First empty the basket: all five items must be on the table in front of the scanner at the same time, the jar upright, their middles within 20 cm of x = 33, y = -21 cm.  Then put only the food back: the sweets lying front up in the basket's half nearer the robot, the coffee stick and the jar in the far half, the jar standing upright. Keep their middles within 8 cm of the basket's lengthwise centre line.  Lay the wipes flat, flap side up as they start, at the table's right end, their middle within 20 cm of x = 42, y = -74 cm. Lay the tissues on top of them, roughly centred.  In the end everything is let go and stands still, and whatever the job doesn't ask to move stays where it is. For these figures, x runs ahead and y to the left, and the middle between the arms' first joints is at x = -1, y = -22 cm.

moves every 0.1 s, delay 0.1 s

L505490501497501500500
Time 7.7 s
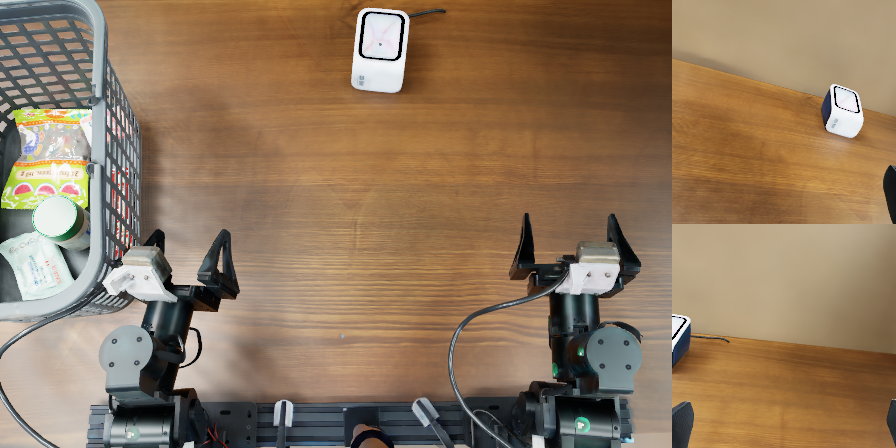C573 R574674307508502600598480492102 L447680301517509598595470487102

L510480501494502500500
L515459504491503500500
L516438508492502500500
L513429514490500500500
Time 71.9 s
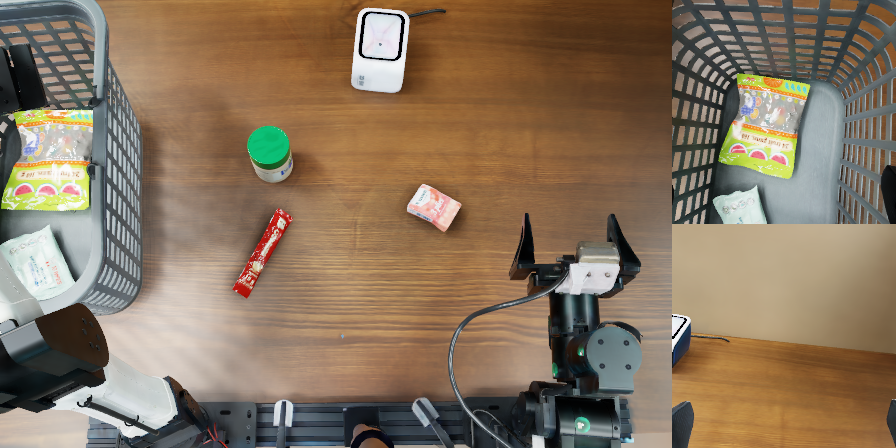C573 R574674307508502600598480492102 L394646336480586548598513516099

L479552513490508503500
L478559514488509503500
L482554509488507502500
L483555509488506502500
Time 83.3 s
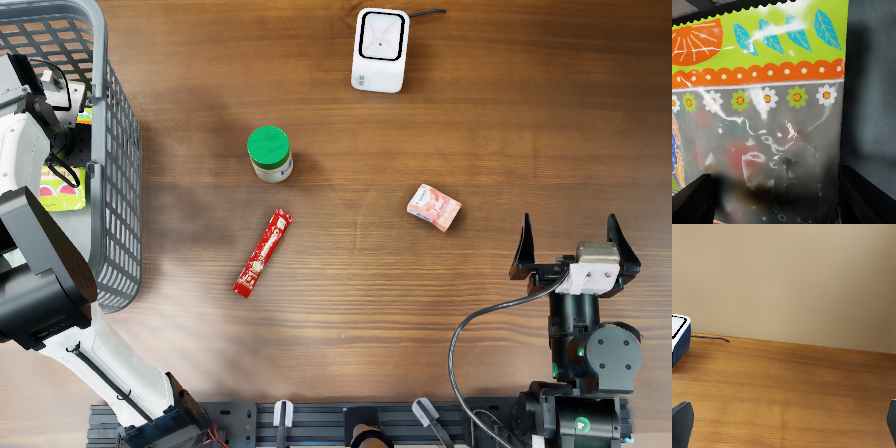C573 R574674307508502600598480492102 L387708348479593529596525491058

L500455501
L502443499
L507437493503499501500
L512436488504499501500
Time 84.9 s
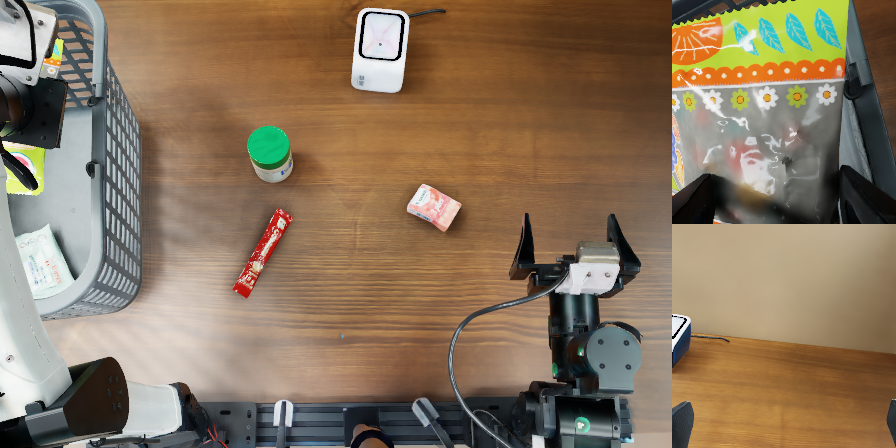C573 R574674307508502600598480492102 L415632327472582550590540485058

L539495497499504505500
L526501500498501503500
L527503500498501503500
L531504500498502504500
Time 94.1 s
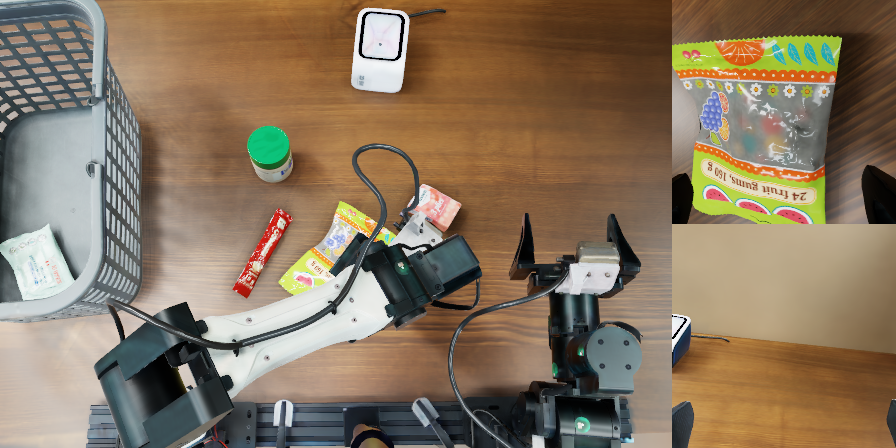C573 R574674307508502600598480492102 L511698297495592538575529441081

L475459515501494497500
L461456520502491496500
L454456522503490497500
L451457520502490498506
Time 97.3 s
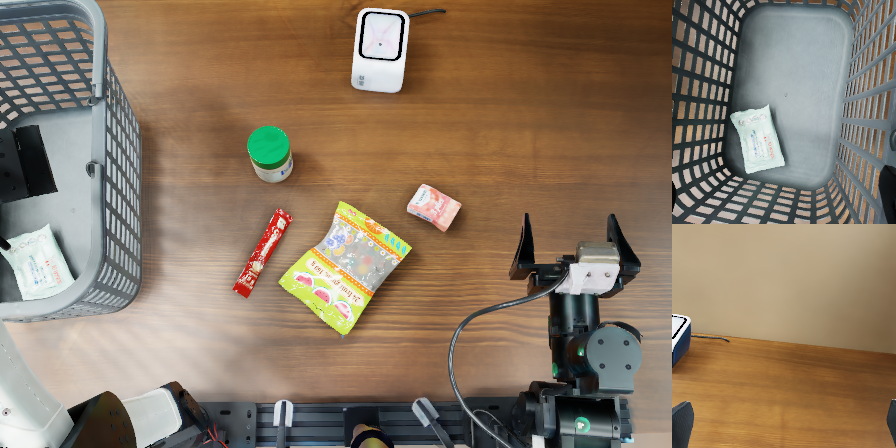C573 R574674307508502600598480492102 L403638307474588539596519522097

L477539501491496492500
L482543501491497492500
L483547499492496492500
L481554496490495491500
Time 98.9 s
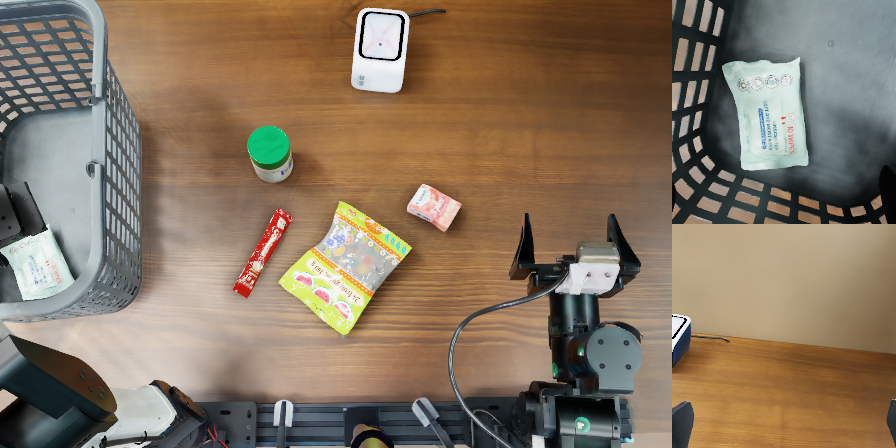C573 R574674307508502600598480492102 L384679301486598515593507537097

L498540489494498492500
L500536491495499493500
L500533493496499494500
L501534492496499494500
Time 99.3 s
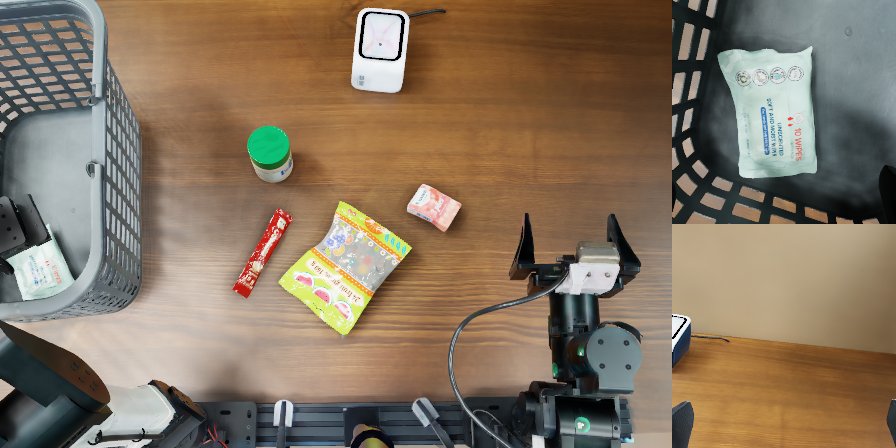C573 R574674307508502600598480492102 L383687299488599513592506539097

L502533491496499493500
L502530491496499494500
L502528492496499494500
L503528493496499494500
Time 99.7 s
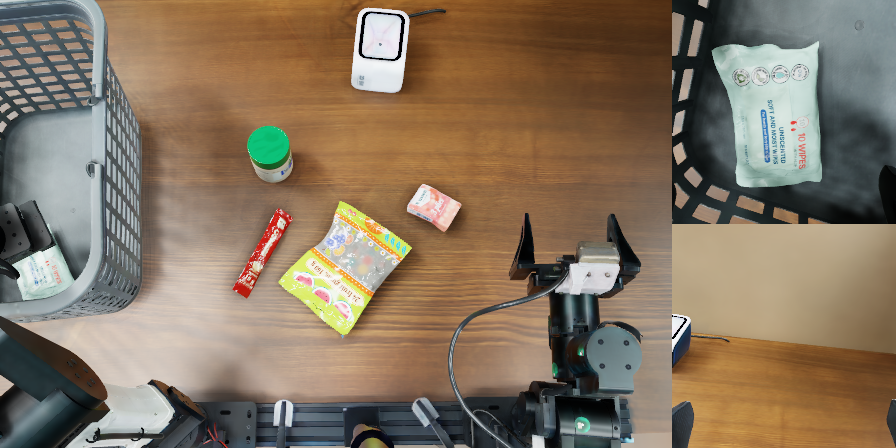C573 R574674307508502600598480492102 L382692298489599512592505540097

L503528493497499495500
L503528493497499495500
L503524492497499494500
L503521493497499494500
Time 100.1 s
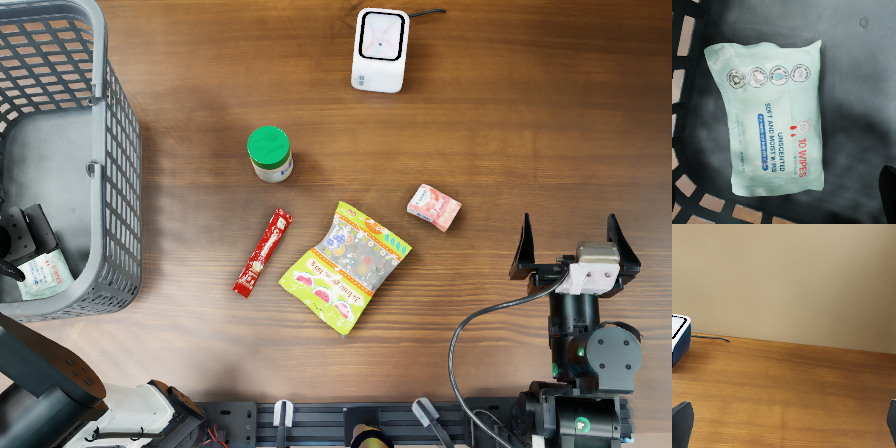C573 R574674307508502600598480492102 L382694298489599512592505540097

L503520494497499495500
L503519494497499495500
L503519494496499495500
L504519494496500495500
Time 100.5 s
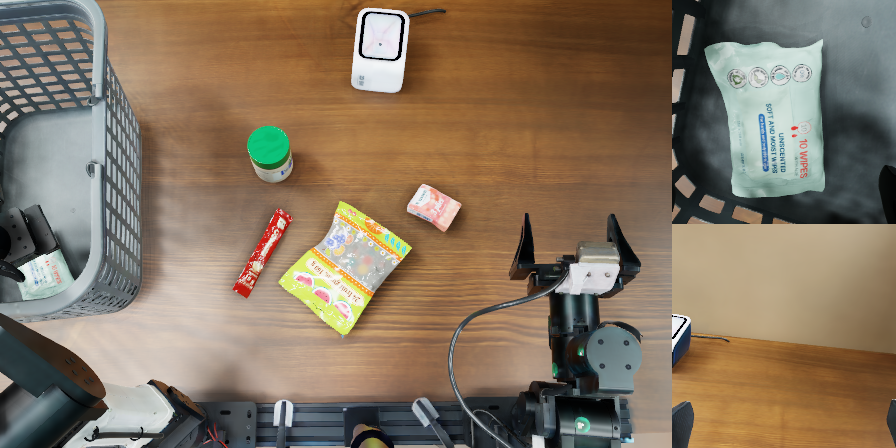C573 R574674307508502600598480492102 L382695298490599511592505540097

L503516494497500496500
L501508496
L500502499
hold
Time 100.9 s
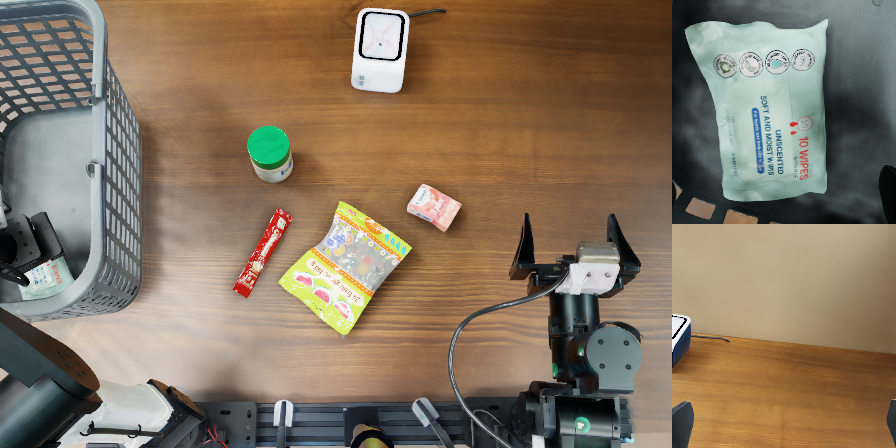C573 R574674307508502600598480492102 L383699296494599508591503540097

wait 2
L496507501500498500500
L492513502500496499500
L494521500499496499500
L498523499499497499500
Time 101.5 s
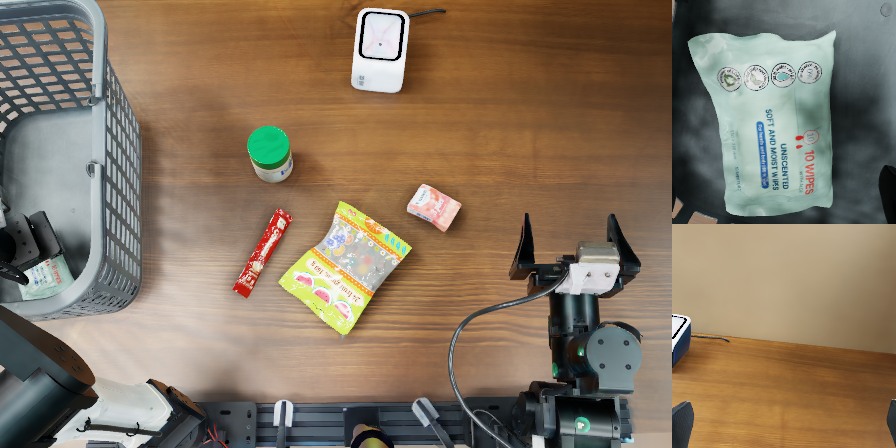C573 R574674307508502600598480492102 L381702297493599509591502541097

L501516498
L501513498
L500512499
L500513499
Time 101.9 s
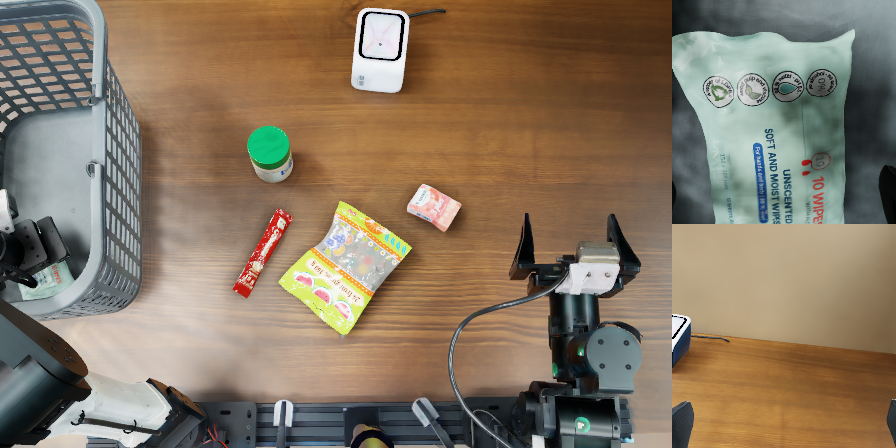C573 R574674307508502600598480492102 L381708297494599509591502541097

L501512498
L501509498
L500508498
L500508499
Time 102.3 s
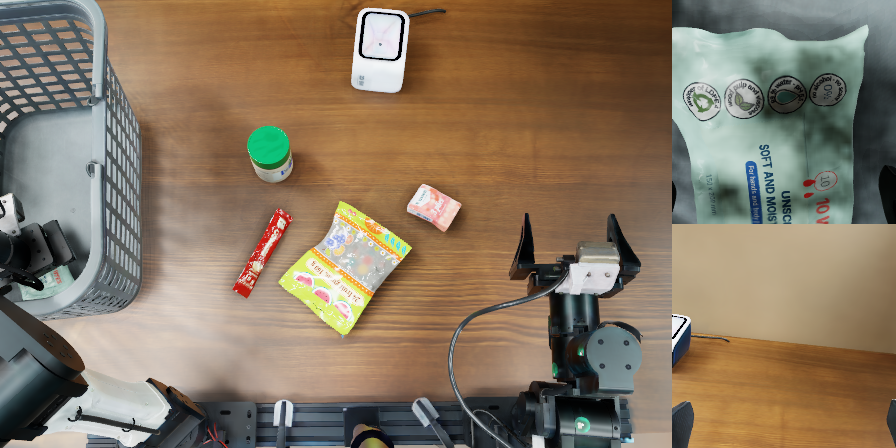C573 R574674307508502600598480492102 L381712297494599509591502541097

L500509498
L500507498
L500504498
L500502499500498500495
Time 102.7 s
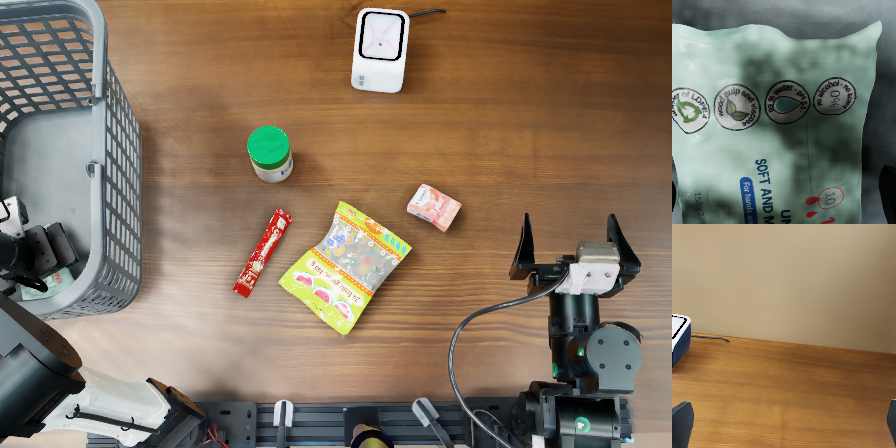C573 R574674307508502600598480492102 L381714297494599508591502541097

L500501499500498500495
L500500499500498500491
L500500499500498500491
L500500499500498500491
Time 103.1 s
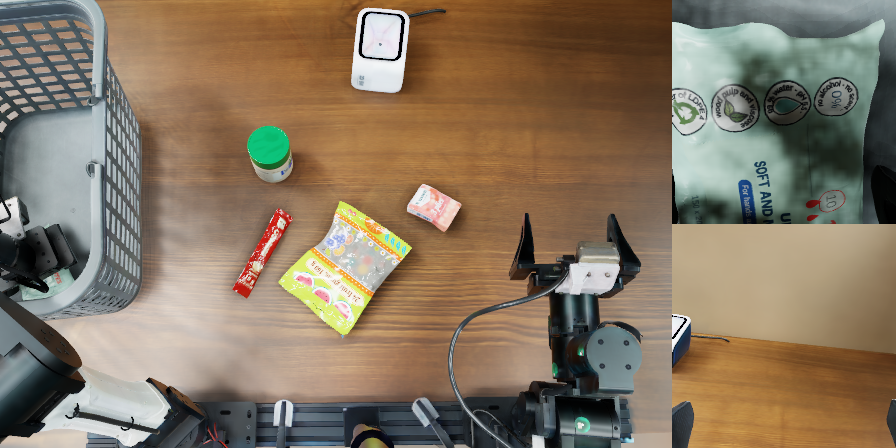C573 R574674307508502600598480492102 L381715297494599509591502542088

L500500499500498500491
L499499500500499500491
L499499500500499500491
L499499500500500500491
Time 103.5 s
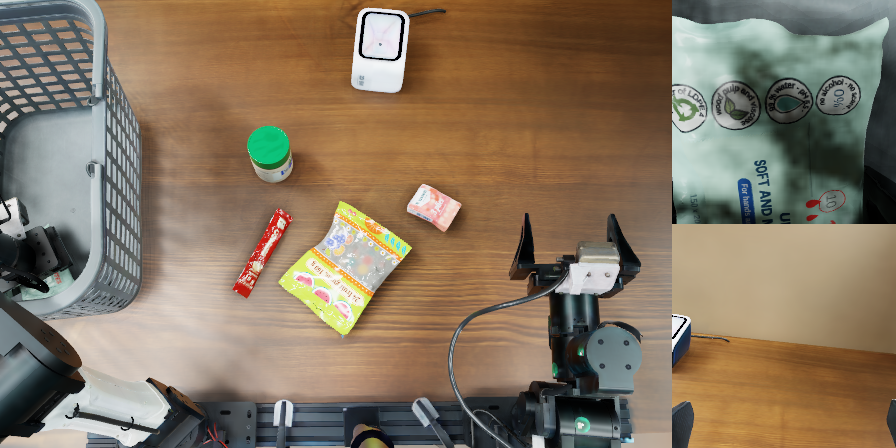C573 R574674307508502600598480492102 L381715297494599508590502543072

L499499500500500500491
L499499500500500500491
L499499500500500500491
L499499500500500500491
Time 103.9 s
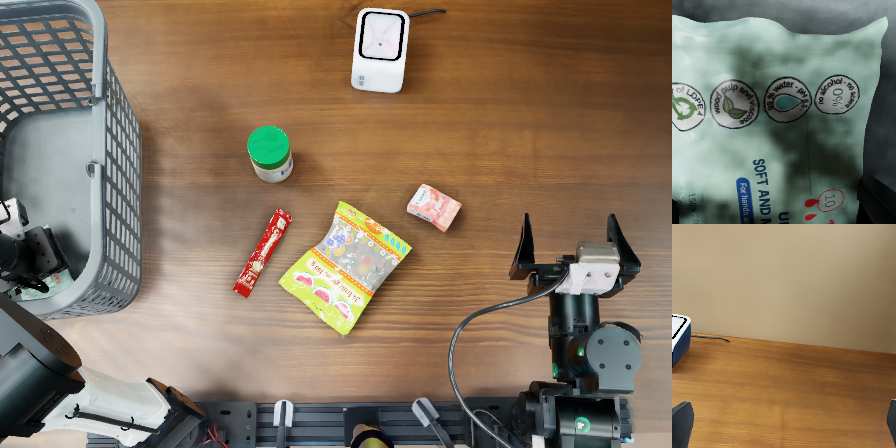C573 R574674307508502600598480492102 L381715297494599508590502543065

L500499500500500500495
L500499501500500500495
L500499501500500500495
L500499501500500500506
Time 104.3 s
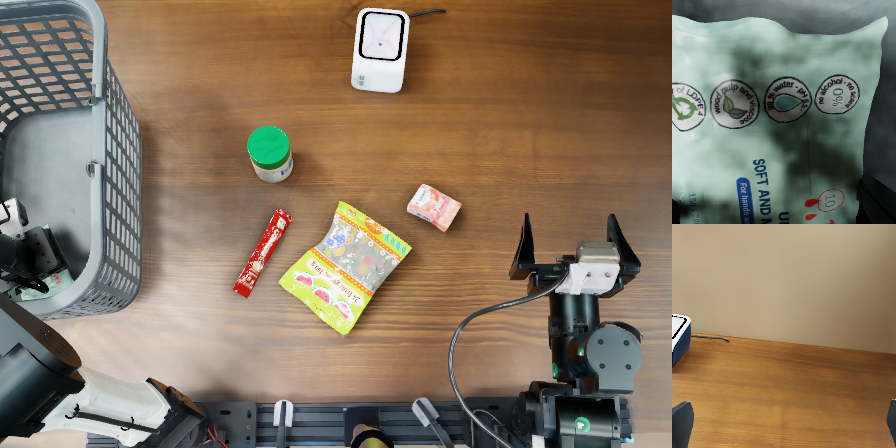C573 R574674307508502600598480492102 L381715296494599508590502543065

hold
hold
hold
L499499501
L499499501
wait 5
L499488501
L499477501
L499458506502501502500
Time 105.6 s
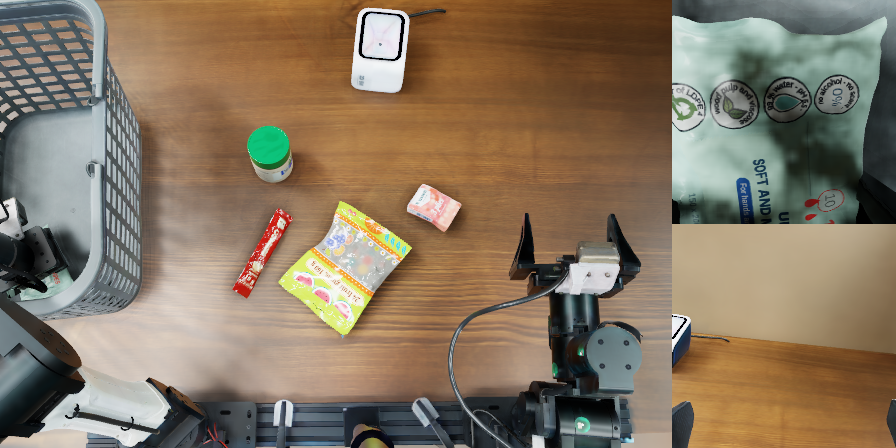C573 R574674307508502600598480492102 L381713296495600507590501543065

L499444510503502504500
L503432521507505508500
L508428530510509511500
L516429533511511511500
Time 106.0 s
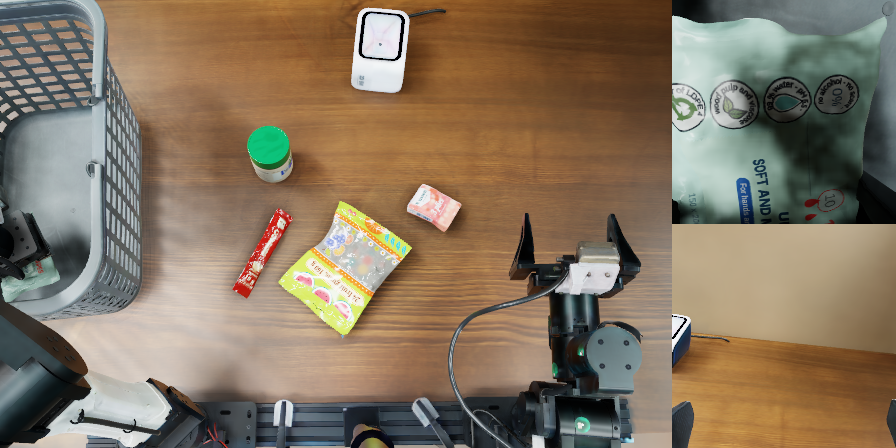C573 R574674307508502600598480492102 L382698299495600507591501541065

L520431531510511511500
L521431527511511511500
L522430524511512511500
L522427520512512512500
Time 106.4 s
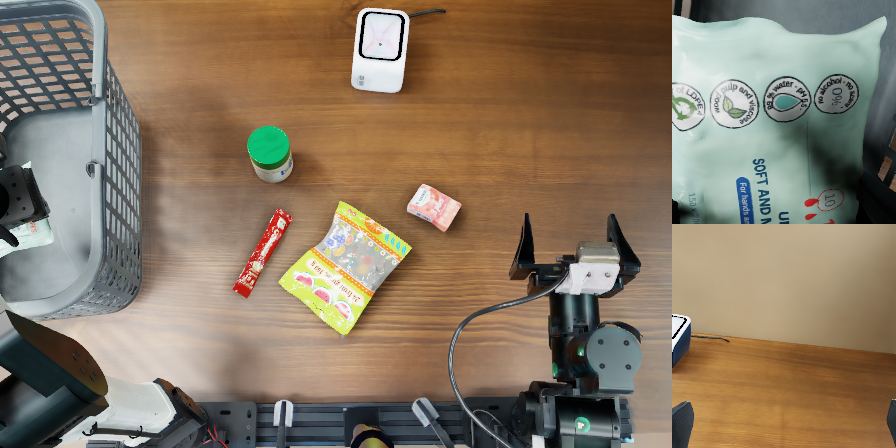C573 R574674307508502600598480492102 L390675311489598519596505527065

L522426518513513512500
L525427516513513512500
L527429514513514512500
L536435515512516512500
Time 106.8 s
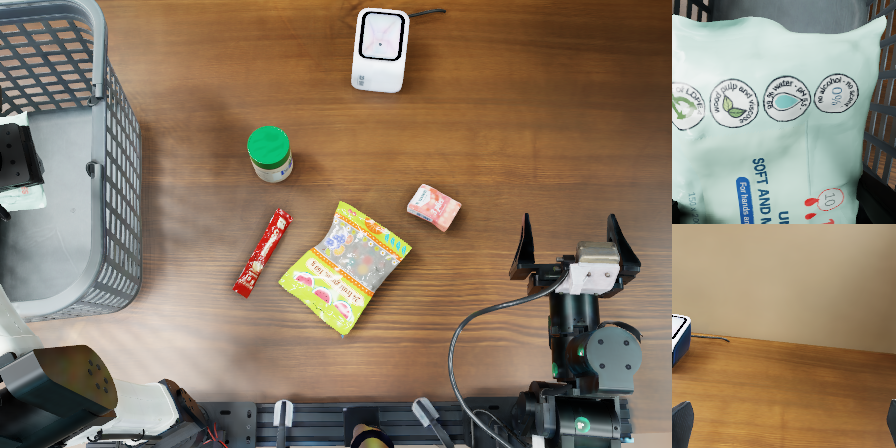C573 R574674307508502600598480492102 L397655317485594531598510517065

L542440514511516511500
L544456513509515509500
L540470512507512507500
L538481510504510505500
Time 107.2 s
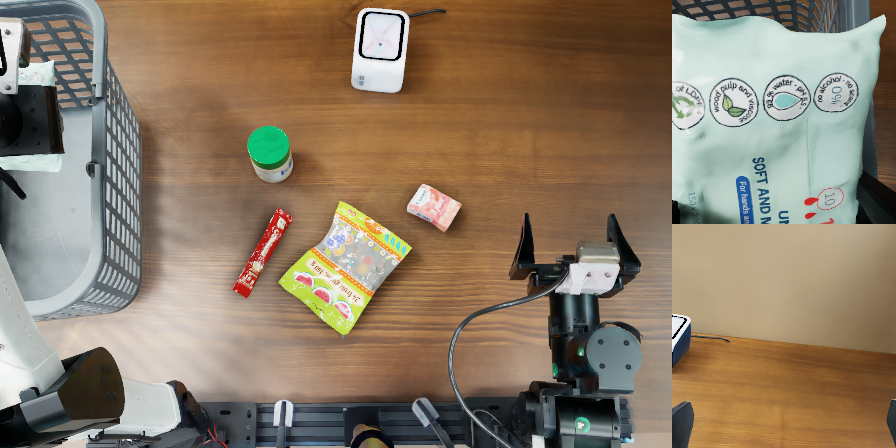C573 R574674307508502600598480492102 L412638323484588544598518501065

L526486506503506504500
L526493508502505503500
L530501510499505503500
L538503513499507502500
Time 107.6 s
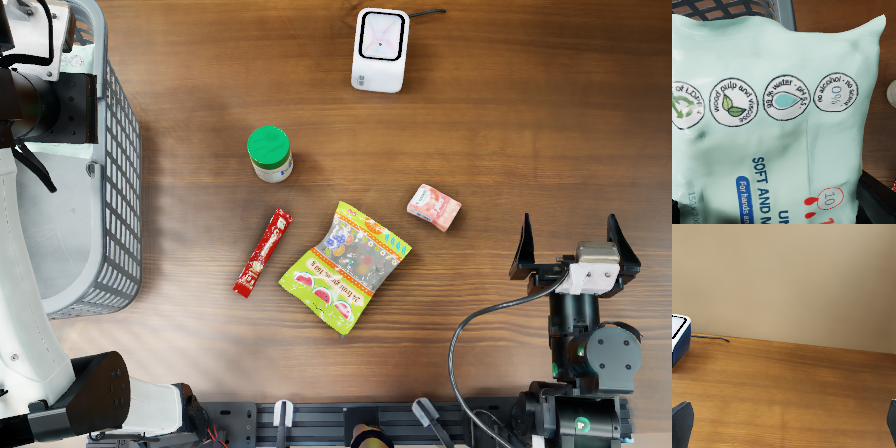C573 R574674307508502600598480492102 L423634326486587548598520491065

L527502510499505502500
L525505509499504502500
L528508509498504502500
L536511512497506502500
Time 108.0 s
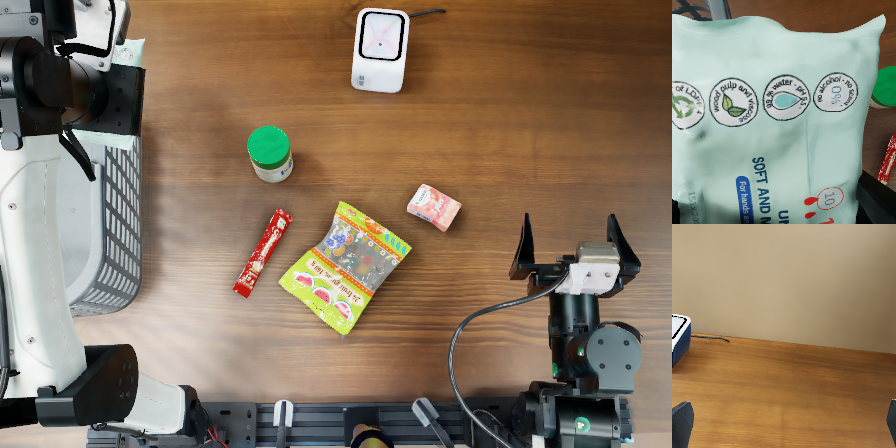C573 R574674307508502600598480492102 L435636330490588547596520483065

L526510510498504502500
L525512509497503502500
L527514508497504502500
L534518511496505501500
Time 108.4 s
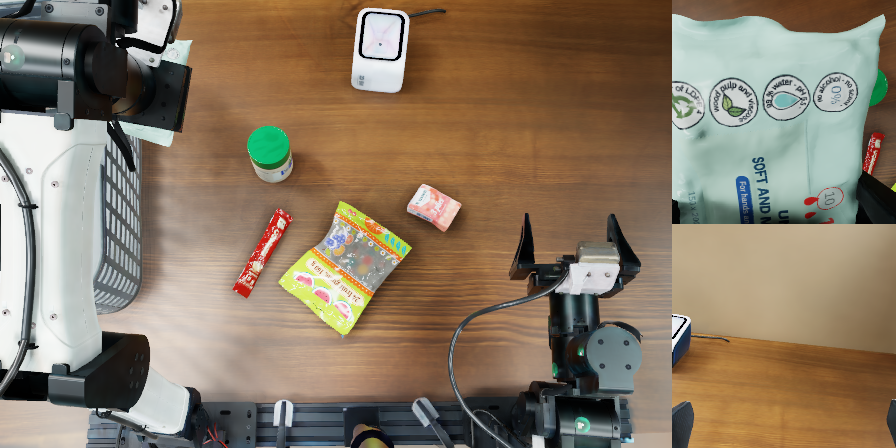C573 R574674307508502600598480492102 L445640334493590544595520475065

L525515508497504501500
L525516509497503501500
L527518509497504501500
L534523511496505502500
